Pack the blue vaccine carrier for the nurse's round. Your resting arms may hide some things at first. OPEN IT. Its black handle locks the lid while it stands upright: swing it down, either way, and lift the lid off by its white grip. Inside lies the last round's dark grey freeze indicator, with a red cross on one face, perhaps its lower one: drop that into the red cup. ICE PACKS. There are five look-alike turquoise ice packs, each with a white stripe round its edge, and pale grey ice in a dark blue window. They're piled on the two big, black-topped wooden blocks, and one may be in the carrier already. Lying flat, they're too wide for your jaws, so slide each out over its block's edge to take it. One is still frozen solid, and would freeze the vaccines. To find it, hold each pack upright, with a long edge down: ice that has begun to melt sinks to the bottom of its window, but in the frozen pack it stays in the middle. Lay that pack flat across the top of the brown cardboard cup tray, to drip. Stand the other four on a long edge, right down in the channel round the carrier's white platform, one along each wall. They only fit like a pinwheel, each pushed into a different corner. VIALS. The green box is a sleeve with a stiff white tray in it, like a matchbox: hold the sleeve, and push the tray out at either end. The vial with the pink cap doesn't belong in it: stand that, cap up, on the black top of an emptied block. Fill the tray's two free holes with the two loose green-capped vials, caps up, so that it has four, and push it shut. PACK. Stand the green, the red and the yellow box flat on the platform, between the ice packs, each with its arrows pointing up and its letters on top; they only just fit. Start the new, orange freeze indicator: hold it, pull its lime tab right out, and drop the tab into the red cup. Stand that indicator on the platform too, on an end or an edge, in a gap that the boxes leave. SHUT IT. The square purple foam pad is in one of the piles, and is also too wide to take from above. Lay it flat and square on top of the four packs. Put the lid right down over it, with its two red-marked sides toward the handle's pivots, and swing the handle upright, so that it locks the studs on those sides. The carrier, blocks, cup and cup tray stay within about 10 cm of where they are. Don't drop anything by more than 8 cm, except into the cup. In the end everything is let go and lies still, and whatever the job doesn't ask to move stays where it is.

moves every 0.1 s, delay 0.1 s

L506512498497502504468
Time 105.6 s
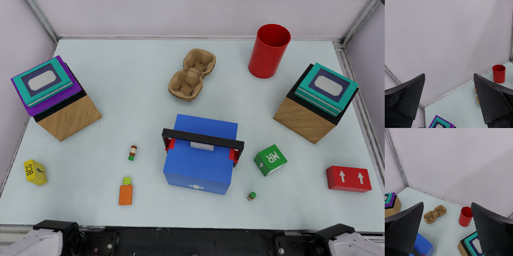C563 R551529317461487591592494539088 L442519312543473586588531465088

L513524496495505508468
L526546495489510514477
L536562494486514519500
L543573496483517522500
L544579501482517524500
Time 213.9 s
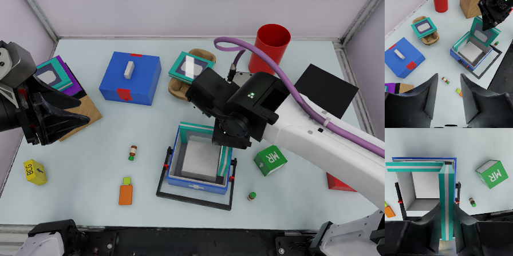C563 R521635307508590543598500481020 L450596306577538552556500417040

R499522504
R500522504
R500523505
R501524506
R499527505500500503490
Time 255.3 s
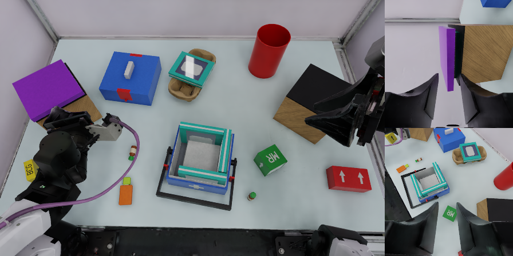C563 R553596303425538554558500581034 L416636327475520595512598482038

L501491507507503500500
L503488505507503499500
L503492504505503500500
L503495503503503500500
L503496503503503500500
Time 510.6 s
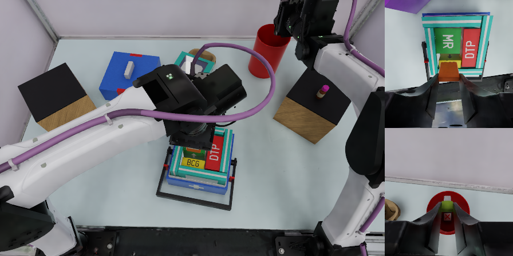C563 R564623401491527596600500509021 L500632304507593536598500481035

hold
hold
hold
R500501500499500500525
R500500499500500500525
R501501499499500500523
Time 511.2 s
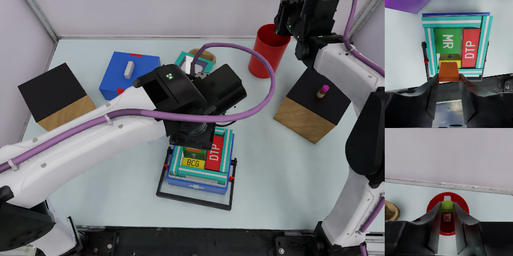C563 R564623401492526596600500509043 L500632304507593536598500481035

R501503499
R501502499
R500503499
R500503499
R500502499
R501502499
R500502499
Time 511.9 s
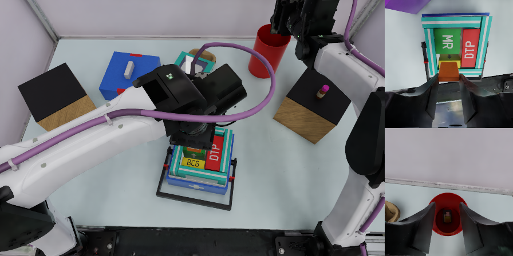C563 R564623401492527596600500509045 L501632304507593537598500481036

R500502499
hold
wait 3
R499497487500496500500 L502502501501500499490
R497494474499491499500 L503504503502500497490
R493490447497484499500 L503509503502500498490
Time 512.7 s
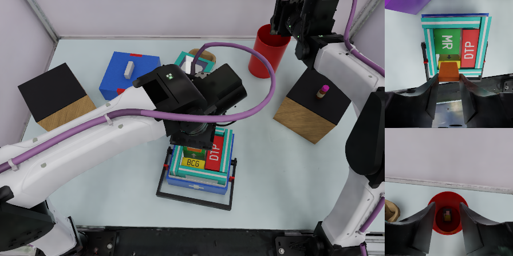C563 R564624400491528596600500509045 L501632304508593537598499481036

R488480423497477498500 L500515501
R488469408498474498500 L497515498
R488464403500472498500 L495512498500500501490
R485473402498471498500 L495505498
R484488400495471497500 L494500498500499501490
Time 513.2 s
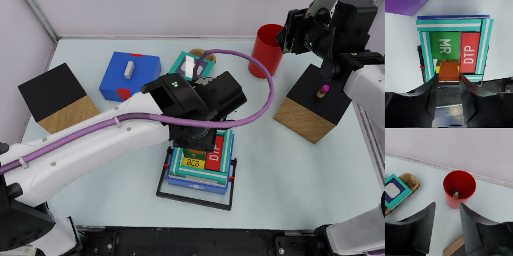C563 R561614373470530591595500531045 L502637305508593537598499481036

R483497400492470497500 L494500497
R483501399490470497500 L493500497
R483496398491470497500 L493500497
R482493397492469498500 L493500497
R482495397492470498500 L494500497
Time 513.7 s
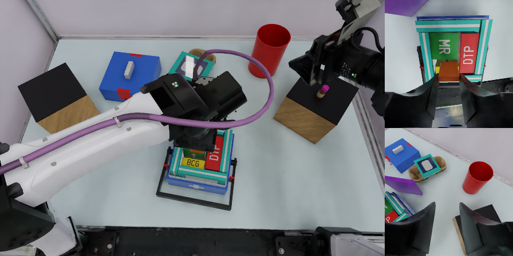C563 R558601336444532577580497560045 L502637305508592537598499481036

R482494400492470499500 L494499497
R484491414494474499500 L495498498
R485490426496477500500 L496497499
R488499448495483501500 L497497499
R491506466494488502500 L499498500
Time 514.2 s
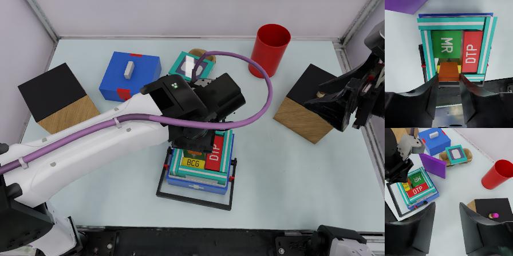C563 R556594310431536562565495576045 L501638304507593537598500481036

R493509480495492503500
R494507487496494503500
R495504491498495503500
R495503493498495503500
R495502494499495503500
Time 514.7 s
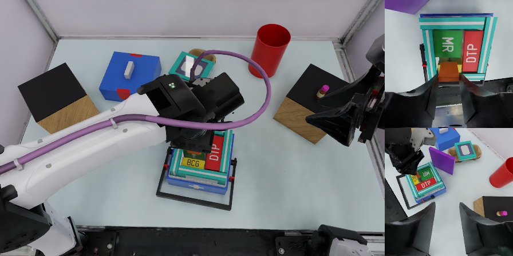C563 R555595305428539557561498579045 L501637304507593537598500482036

R495502494499496503500
R495501495499496503500
R497502497499498502500
R498502498
R499503500
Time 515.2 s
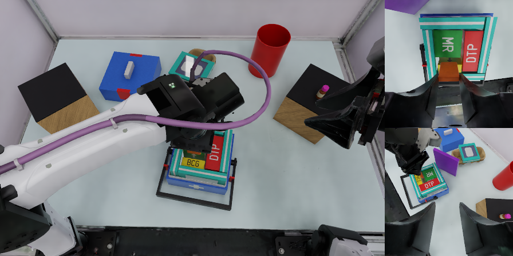C563 R554595304425537555559499581045 L501637304507593537598500482036

R500503500
R500503500
R500503500
R500503500
R500503500
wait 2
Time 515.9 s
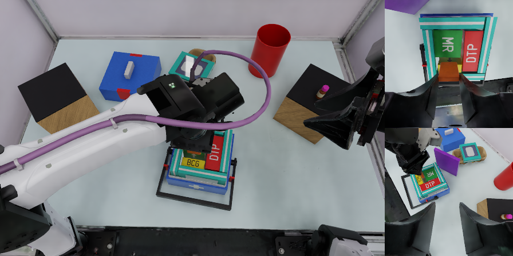C563 R554596303425537554558500581045 L501637304507593537598500482036

hold
hold
hold
hold
R501500502
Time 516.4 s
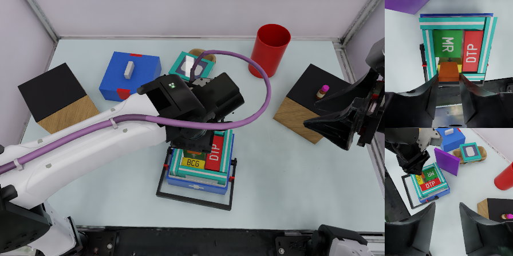C563 R553596303425537554559500581045 L501637304507593537598500482036

R501500502
R501500502 L502502501500500499490
R501500501 L503504502501500498490
L504507502
L503512501
L502516500
L502518501
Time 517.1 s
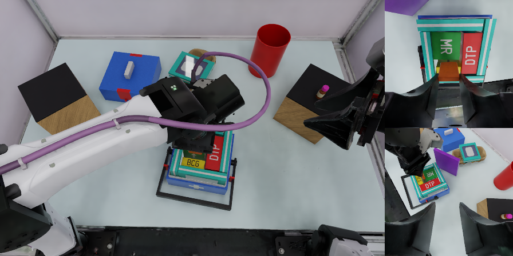C563 R554596303425537555559500581045 L501639305507592538598500482036

L503521501
L503524502
L502527501
L502527501
L502522501
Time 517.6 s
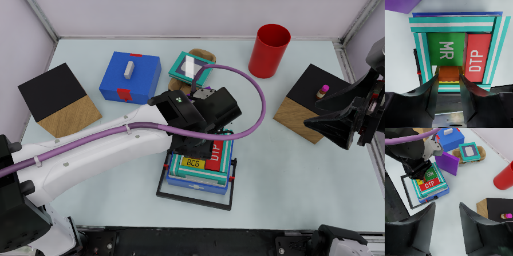C563 R554596303425537555559500581045 L501648305506593537598500482036

L502518501
L501513501500500499490
L500510500
L499506499
L499506498
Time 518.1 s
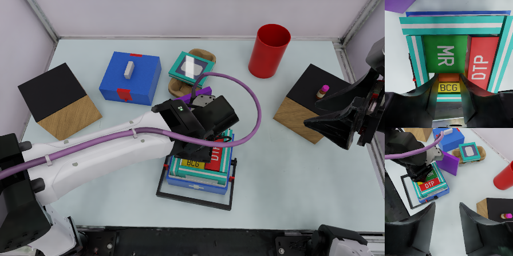C563 R554596303425537555559500581045 L501653305507592537598500482036

L498505498
L498504498
L498504498
L498504497
L498504498
L499503498
hold
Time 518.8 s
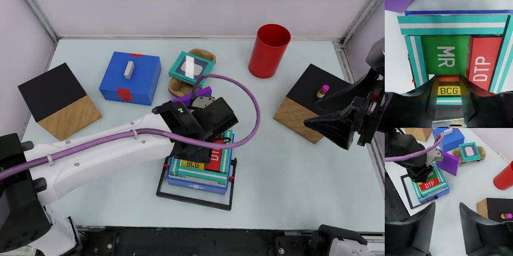C563 R554596303425537555559500581045 L501654305507592537598500482036

L499500498
L499500498
hold
L499500498
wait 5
L499500499499500500514
L499500499500500500507
L500500499500500500507
hold
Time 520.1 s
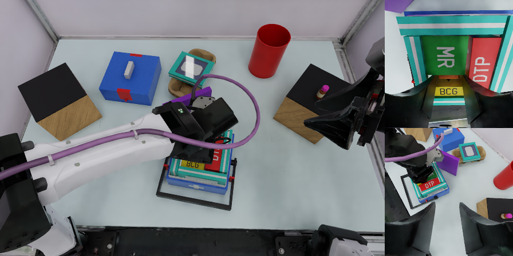C563 R554596304425537555559500581045 L501655305507592538598500482044

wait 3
L500496500
L501493500
L500488500
L498483499
L497476498499500501500
L497470498
L498460499
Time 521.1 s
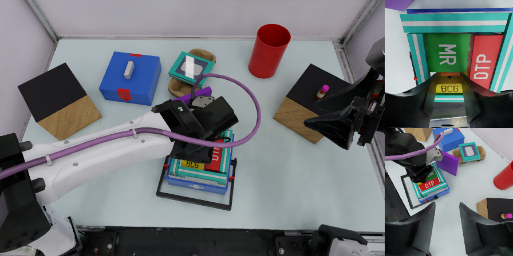C563 R554596304425537555559500581045 L500653304506593536598501482043

L500454501
L503458503502500498500
L505465504503500497500
L503479503502500498500
L502487503
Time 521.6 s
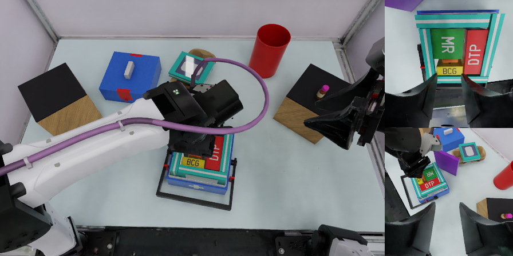C563 R554596304425537555559500581045 L500641304506593535598501481043

L503490504502500498500
L506489505503500497500
L507489506503500496500
L507490506503500497500
L504494505503500498500
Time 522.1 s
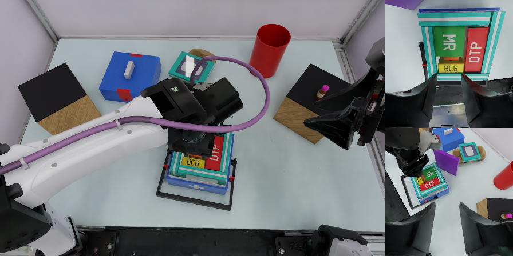C563 R554596304425537555559500581045 L500639304506593535598501481043

L503497503
L500500502
L500500502
L500500502
L500500502
L499500502
L499500502
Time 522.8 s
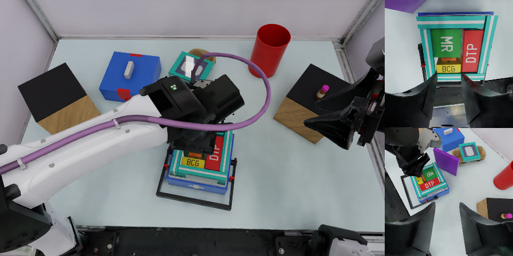C563 R554596304425537555559500581045 L501638304507593537598500482043

hold
hold
hold
hold
hold
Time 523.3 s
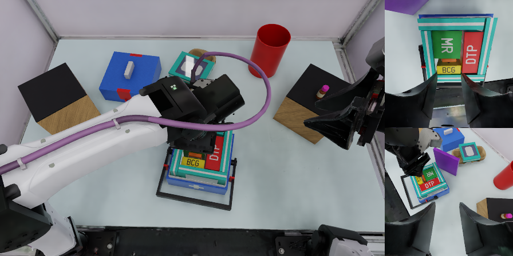C563 R554596304425537555559500581045 L501638305507592537598500482043

L502497511500512499491
L505494522501525498491
L501491543502544499494
L496488561501558499500
L496487572502564498500
L499492574501566499500
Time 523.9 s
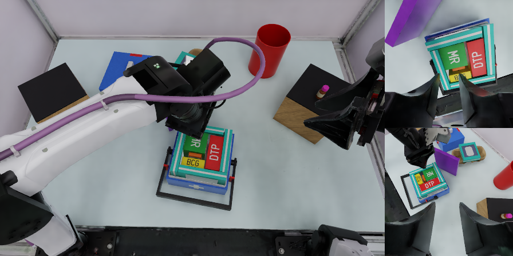C563 R554596304425537555559500581045 L497633321522591534584500446034

L502500560500559500500
L504503547498551500500
L504505528497537500500
L504506518497526499500
L503508504496516499500
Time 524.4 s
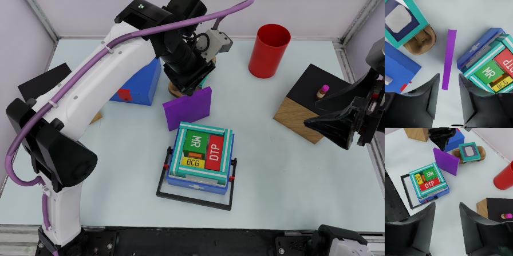C563 R554596304425537555559500581045 L497631344535590525549505413034

L503508498495511498500
L503508496495507498500
L504507498495505497500
L504507499495504497500
L504507499495504497500
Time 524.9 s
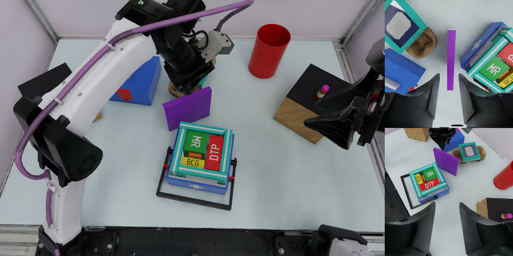C563 R554596304425537555559500581045 L497631344536591522543505410034

L504506499496503498500
L503505499497502498500
L502502498
L502499499
hold
